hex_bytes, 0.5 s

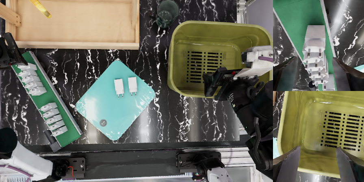R 253 460 55, -8 62 78, 99 0 10, 57. L -421 599 109, -7 99 14, 96 3 28, 56. Camera 741, 4 100 1, 100 -4 0

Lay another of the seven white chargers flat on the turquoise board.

8008008008008008005BE8028008087F87FB8045C4
